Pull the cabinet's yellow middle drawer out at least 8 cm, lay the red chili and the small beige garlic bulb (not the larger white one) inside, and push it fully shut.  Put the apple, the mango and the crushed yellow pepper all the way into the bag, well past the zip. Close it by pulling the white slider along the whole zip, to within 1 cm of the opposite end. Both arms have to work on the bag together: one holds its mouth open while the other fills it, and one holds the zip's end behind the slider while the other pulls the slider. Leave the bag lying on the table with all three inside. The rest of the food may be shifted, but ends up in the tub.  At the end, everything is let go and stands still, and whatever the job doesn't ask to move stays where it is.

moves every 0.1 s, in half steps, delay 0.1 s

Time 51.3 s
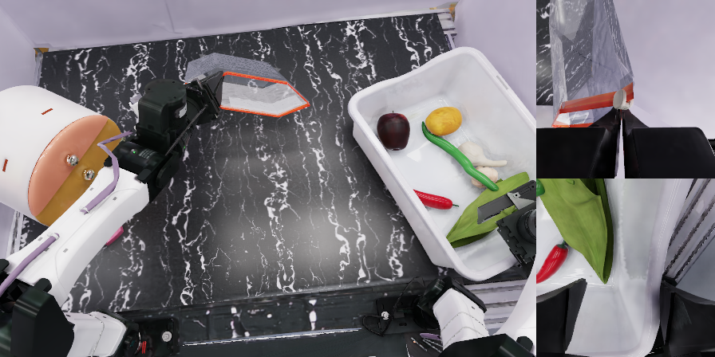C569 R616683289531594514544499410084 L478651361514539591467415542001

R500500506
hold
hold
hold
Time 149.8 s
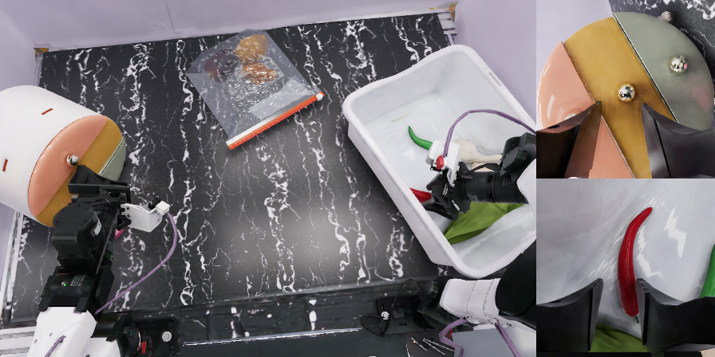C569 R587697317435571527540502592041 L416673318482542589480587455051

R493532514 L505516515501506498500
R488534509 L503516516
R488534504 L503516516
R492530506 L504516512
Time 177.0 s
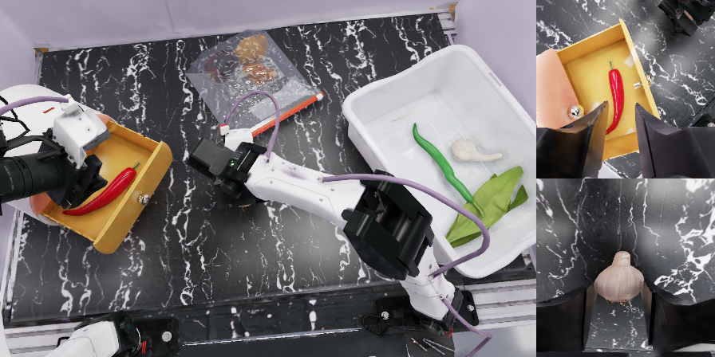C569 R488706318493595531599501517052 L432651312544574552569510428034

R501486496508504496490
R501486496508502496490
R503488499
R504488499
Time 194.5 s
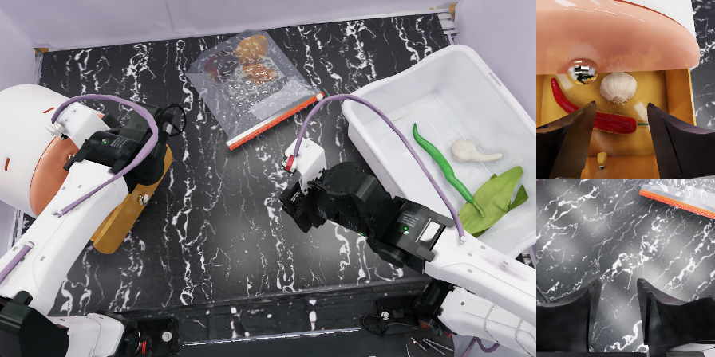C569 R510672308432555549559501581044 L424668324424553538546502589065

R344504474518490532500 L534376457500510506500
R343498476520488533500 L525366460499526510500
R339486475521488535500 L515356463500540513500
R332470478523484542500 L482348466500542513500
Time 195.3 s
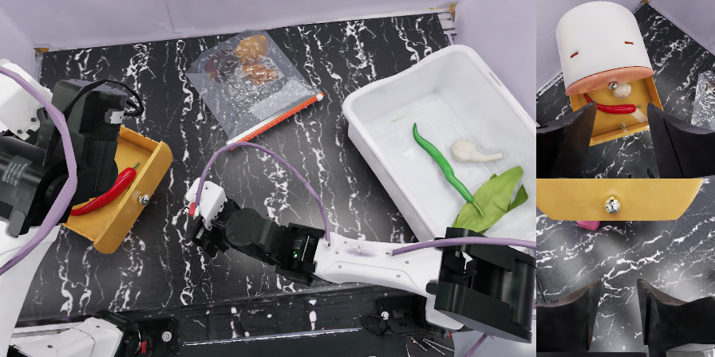C569 R464678298414532541543502590044 L424626316434548558565497576065

R414478520511500512500 L437408503492528506500
R438494518506500506500 L459426507494528504500
R452508515 L474442512495526502500
R474514508 L496472518494522500500
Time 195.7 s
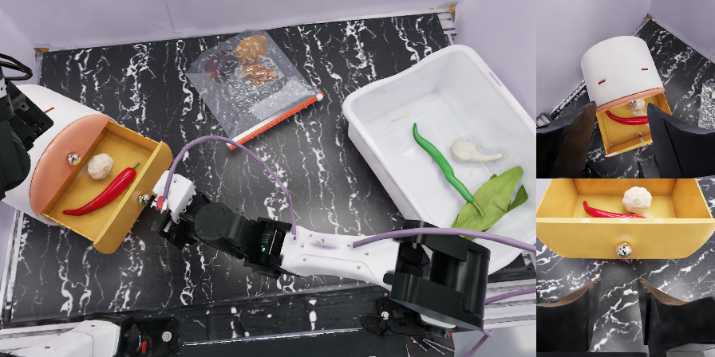C569 R451673301412524541543502590044 L411611313436547561569499573065

R485512501 L507492522494518500500
R492512497 L513502517494512498500
R495512496 L512502513496510499500
R495512496 L509500512499506497500
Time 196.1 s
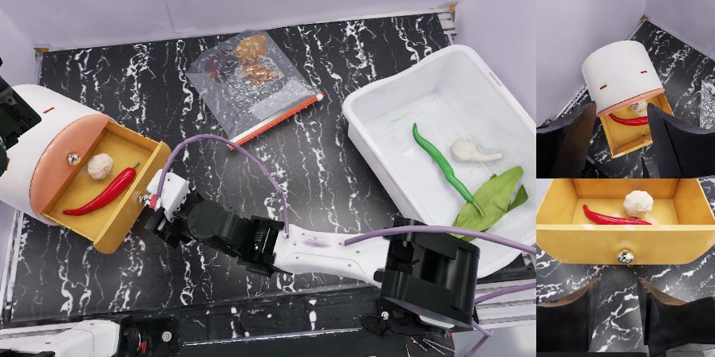C569 R449674302412524541543502590044 L410609314439547563573502569065

R495512496 L509498512499506497500
R495510496 L507498511
R496508499 L506498506
hold
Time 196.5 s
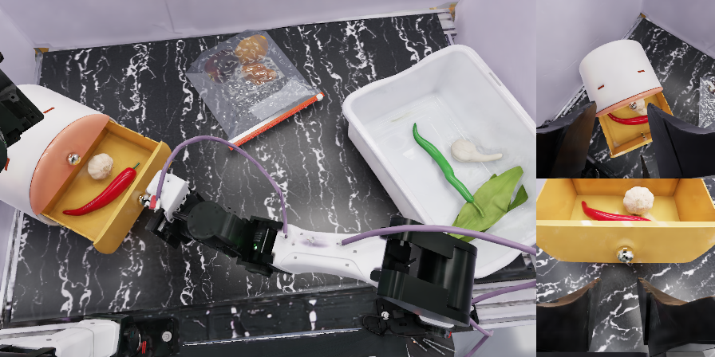C569 R449675302412525541543501590044 L411609316441548564574502567065

R497494501
R497494501
R500496500
hold
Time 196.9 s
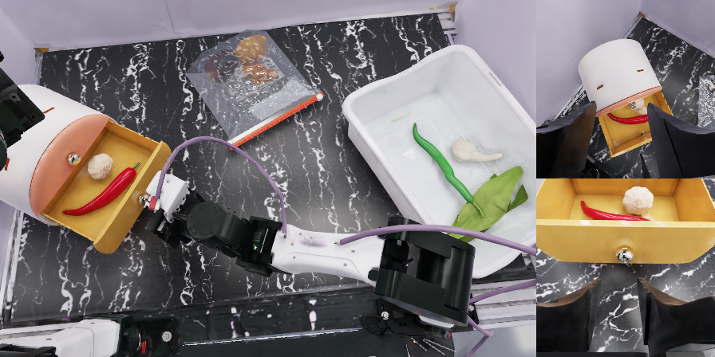C569 R449675302412524541543501590044 L411609316441549564574502567065

hold
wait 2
R484498509
R468498518
R454498528
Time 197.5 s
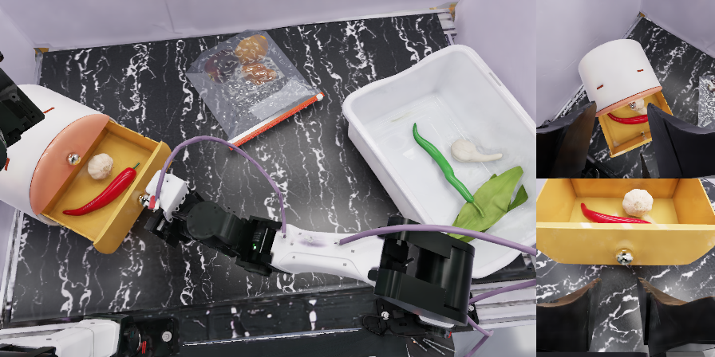C569 R447674303412523542543501590044 L411609316441549564574502567065

R451508531499502496500
R451520531499500491500
R451526536498500489500
R449528537496500488500
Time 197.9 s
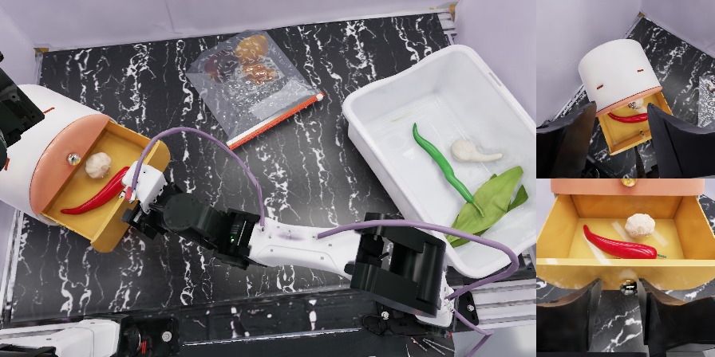C569 R437671306411519542543501590044 L411609316441549564574502567065

R449528537496500488500
R449528537496500488500
R451530538496498488500
R451530538495498490500
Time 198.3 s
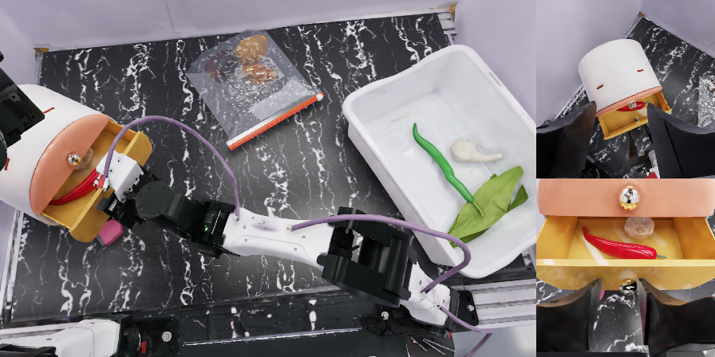C569 R427671312412519543544500590044 L411609316441549564574502567065

R453530536495498490500
R470530530496498488500
R478530526494498487500
R484532522494498487500
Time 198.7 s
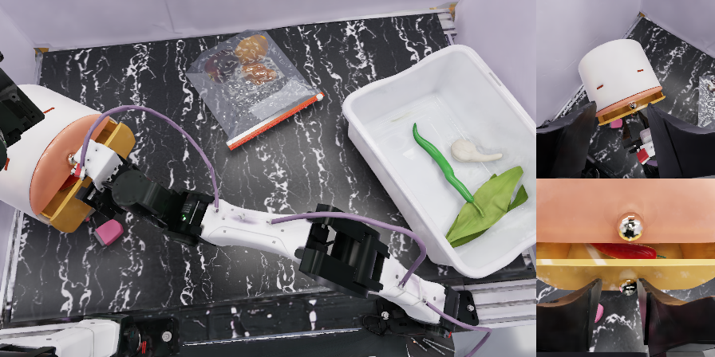C569 R418671316412518544544500590044 L411609316441549564574502567065

R486530521496498488500
R489530519495498490500
R491530518495498490500
R491530518495498490500
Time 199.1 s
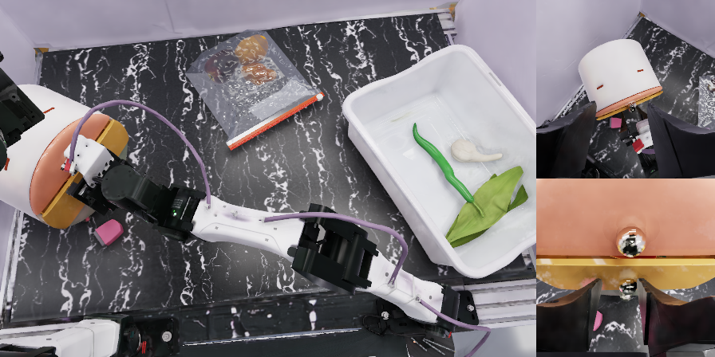C569 R414672318412519544545500590044 L411609316441549564574502567065

R494530517495498490500
R494530517495498490500
R494530517495498490500
R497530516495498490500
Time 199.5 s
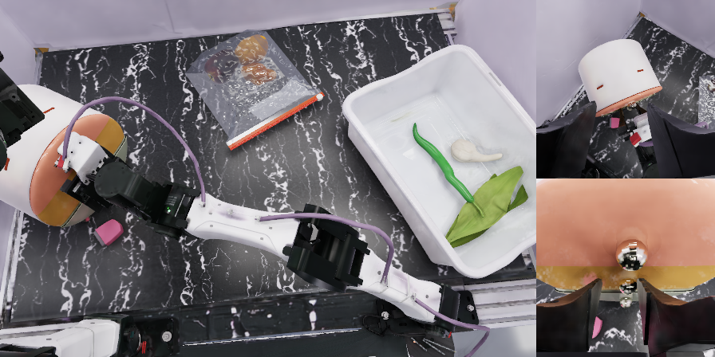C569 R411672319412519544545500590044 L411609316441549564574502567065

R502530513495498490500
R506530513495498490500
R506530513495498490500
R507530511494498492500
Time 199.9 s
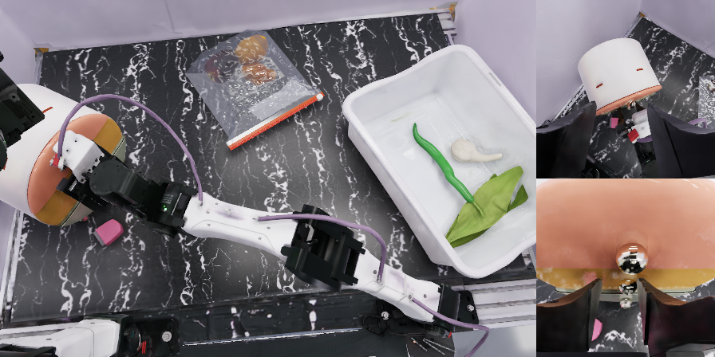C569 R410672319412520544545500590044 L411609316441549564574502567065

R507530511496498492500
R509530512496498492500
R507528509496498492500
R506524506498500495500
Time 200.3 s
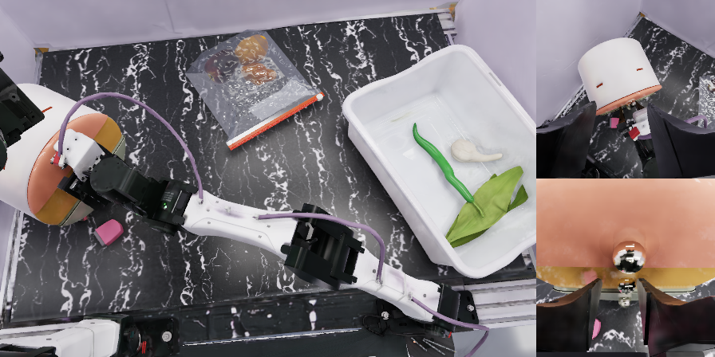C569 R410673320412522543544500590044 L411609316441549564574502567065

R504512499
R499498491
R498494489
R498492489
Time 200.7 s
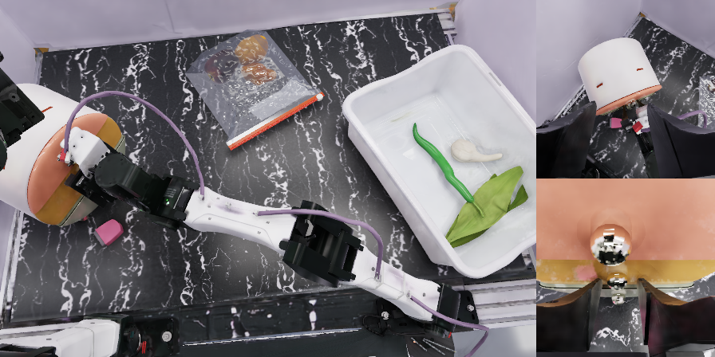C569 R411676322413524543544500590044 L411609316441549564574502567065

R499492491
R498490493
R498482495
R497478497
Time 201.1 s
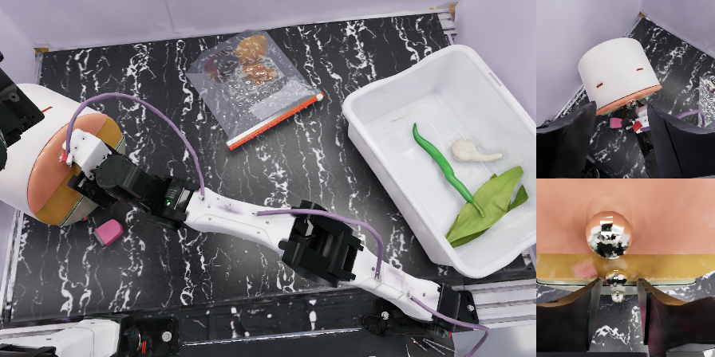C569 R412678322413526543544500590044 L411609316441549564574502567065

R497478497
R497478497
R510480491
R522482485
R545482476501500503508
R555460471502500507508
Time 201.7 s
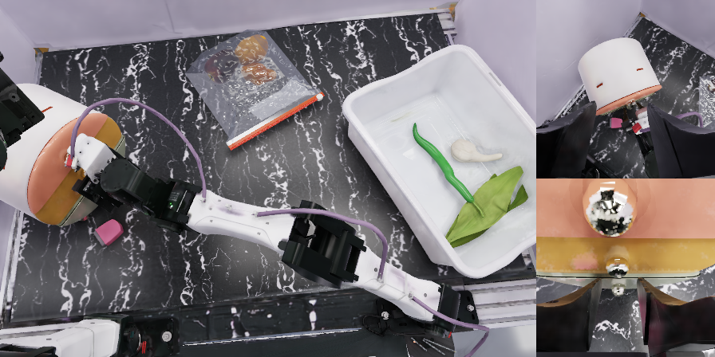C569 R415683321414529542544499590045 L411609316441549564574502567065

R558432468504500512515
R553416470507500517510
R545416476506500519507
R536430481505502515507
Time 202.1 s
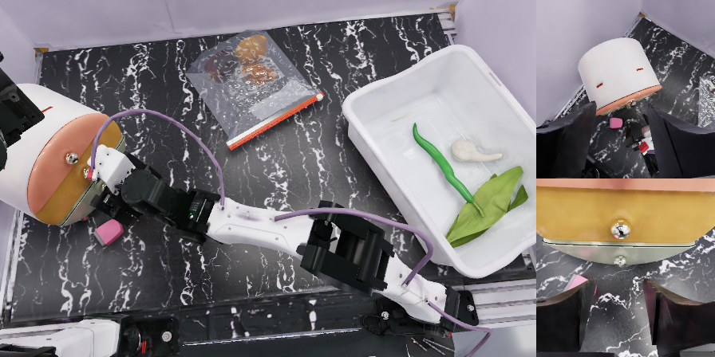C569 R425680315414530541543499590060 L411609316441549564574502567065

R532448488504502512507
R527464490502502507505
R526470492502504505500
R521470495502504505500
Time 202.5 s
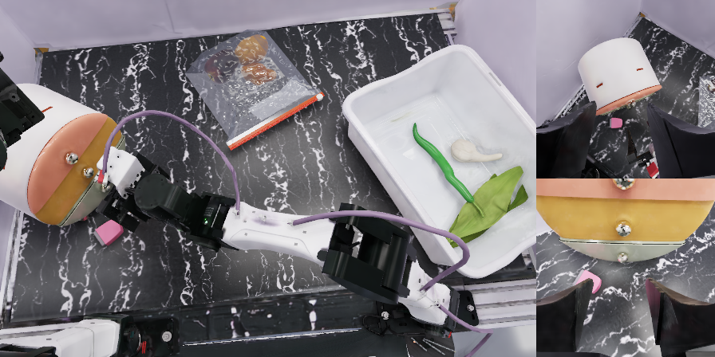C569 R430675312413527541542500591066 L411609316441549564574502567065

R514470496502504507500
R513470498502504507500
R515470499502504507500
R518474498501504504500
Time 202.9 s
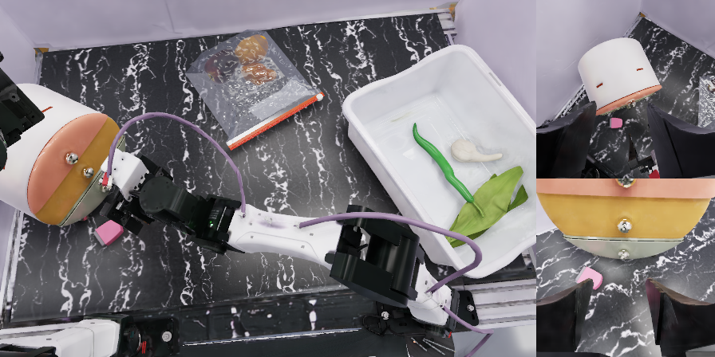C569 R432674311413526541542500591066 L411609316441549564574502567065

R518470498501504504500
R511470500502504505500
R508474503502504505500
R505482504
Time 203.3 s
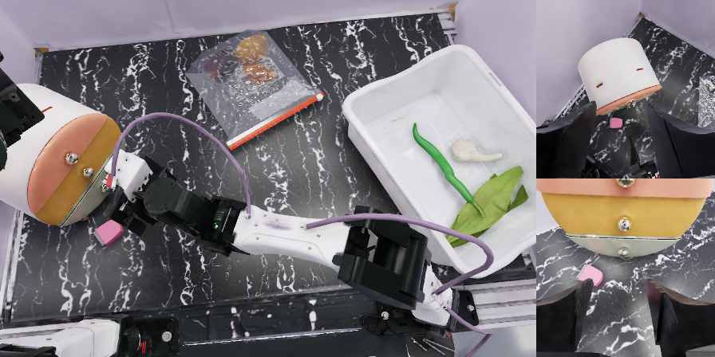C569 R434672310412526541542500591066 L411609316441549564574502567065

R505486504
R505486504
R505484504
R505484504
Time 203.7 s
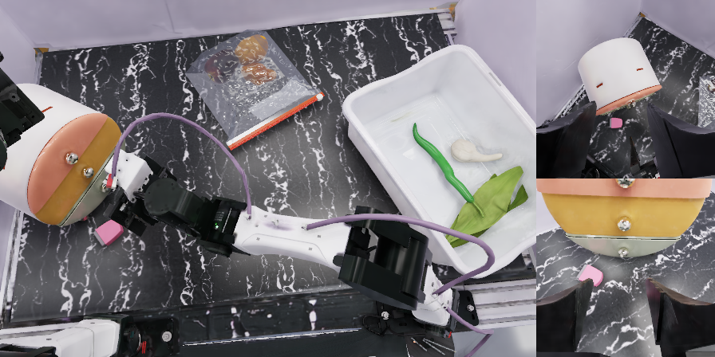C569 R434672310413526541543500590066 L411609316441549564574502567065

R503484503
R501488503
hold
hold
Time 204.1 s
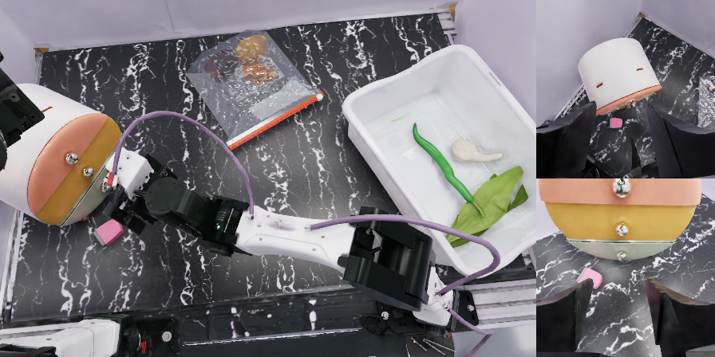C569 R434670310413524543544500590066 L411609316441549564574502567065

R500506500
R500506500
R500506500
R500506500
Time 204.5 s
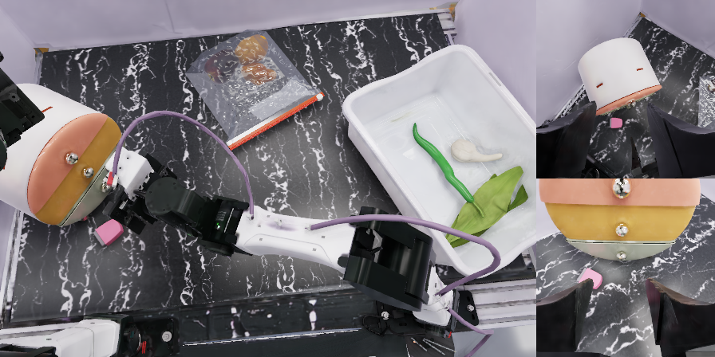C569 R434669310413523543544500590066 L411609316441549564574502567065

R500506500
R500506500
R500506500
R500506500
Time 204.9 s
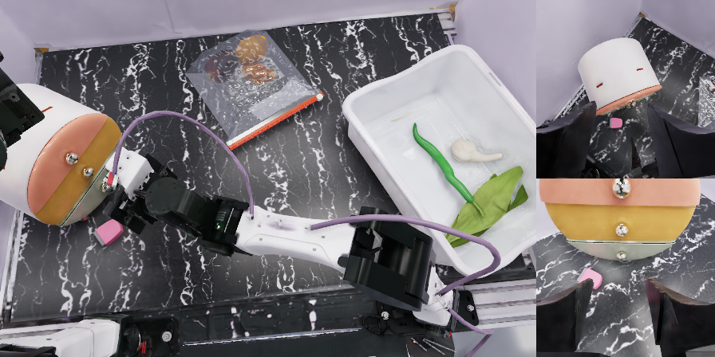C569 R434669310413523543544500590066 L411609316441549564574502567065

R500506500
R500504500
R500506500
R500504500
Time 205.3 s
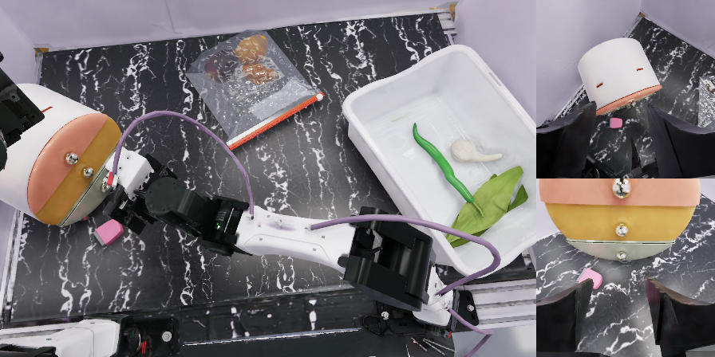C569 R434669310413523543544500590066 L411609316441549564574502567065

R500504500
R500504500
R500504500
R500504500
R500504500
R500504500
done
